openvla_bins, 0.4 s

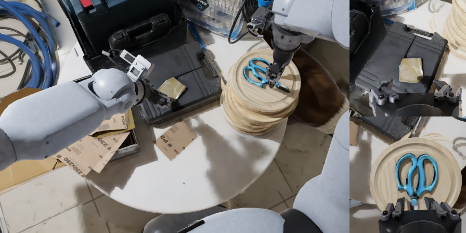R 292 -105 895, 14 41 90, 56 -78 27, 43. L -45 -79 944, 31 -8 95, 77 61 -20, 90. Camera 1021, 0 -33 -94

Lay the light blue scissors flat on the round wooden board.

136 121 96 128 128 128 124 128 128 128 128 128 128 255
